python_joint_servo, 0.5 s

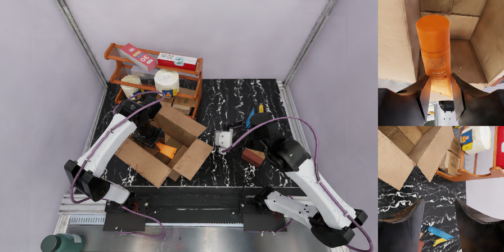R joints 40 54 72 -46 -17 -59, 206 -104 330, 46 76 -46, 73 -3 68, 45. L joints -30 84 90 -92 1 -92, 197 148 223, 5 -5 -100, 88 -47 7, 32. Camera -159 2 975, 51 3 -86, 1 -100 -2
right.servo_j([0.689, 0.946, 1.251, -0.810, -0.296, -1.024])
right.gripper.move(0.045)
left.servo_j([-0.527, 1.474, 1.571, -1.601, 0.022, -1.607])
left.gripper.move(0.032)

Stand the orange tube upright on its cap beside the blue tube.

right.servo_j([0.987, 0.959, 1.118, -0.634, -0.092, -1.343])
right.gripper.move(0.044)
left.servo_j([-0.530, 1.506, 1.716, -1.568, 0.136, -1.188])
left.gripper.move(0.000)
